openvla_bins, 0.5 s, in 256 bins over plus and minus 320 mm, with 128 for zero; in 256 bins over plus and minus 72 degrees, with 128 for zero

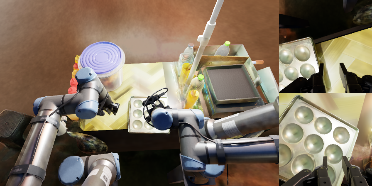R 99 105 898, 6 2 100, 87 -48 -4, 27. L -146 104 876, 21 57 80, -95 -9 31, 28. Camera 984, -2 -51 -86

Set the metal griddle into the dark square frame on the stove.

149 105 154 93 127 168 77 150 146 141 123 123 115 81
